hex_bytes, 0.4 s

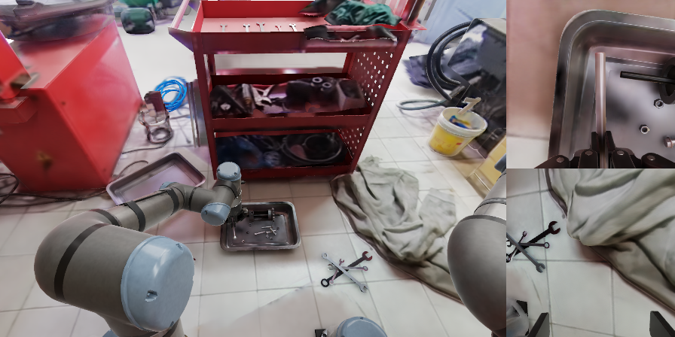R 691 688 352, -38 93 -1, 92 38 3, 88. L -71 889 533, 0 100 -1, 98 0 19, 9. Camera 959, 1 73 69, 100 -1 0

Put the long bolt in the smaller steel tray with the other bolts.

8008008008008008000007F58008AA800800800FFF
